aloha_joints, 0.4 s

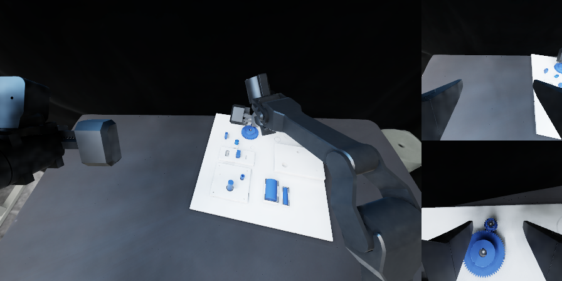R joints 16 137 112 -29 19 23, 589 -140 58, 63 -15 -76, -24 -97 0, 61. L joints -1 69 75 -43 0 0, 354 241 294, 80 -3 -60, -3 -100 1, 86. Camera 157 14 537, 58 2 -81, 1 -100 -2
[-0.021, 1.207, 1.309, -0.748, 0.009, -0.007, 1.00, 0.278, 2.385, 1.963, -0.515, 0.323, 0.409, 0.71]

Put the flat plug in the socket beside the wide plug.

[-0.021, 1.207, 1.309, -0.748, 0.009, -0.007, 1.00, 0.217, 2.095, 1.791, -0.566, 0.247, 0.309, 0.71]
